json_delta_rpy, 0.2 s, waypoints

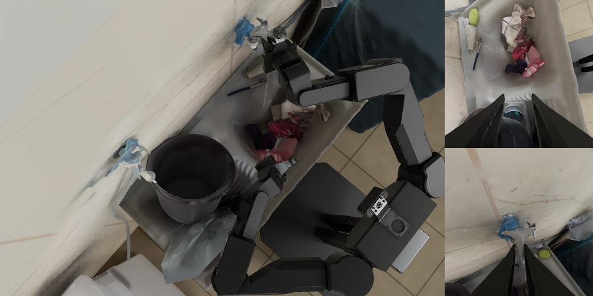R 640 -154 666, 82 -37 -43, -42 -91 -2, 15. L 389 62 378, 22 -49 -84, -92 17 -34, 46. Camera 414 296 1615, 12 -13 -99, -75 -66 -1

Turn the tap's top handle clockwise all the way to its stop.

{"right": {"position": {"x": 2.9, "y": 7.4, "z": 0.8}, "rotation": {"roll": -0.9, "pitch": 0.4, "yaw": -10.0}, "grip": 0.12}, "left": {"position": {"x": 0.1, "y": 0.0, "z": -0.1}, "rotation": {"roll": 0.5, "pitch": 0.6, "yaw": -0.4}}}
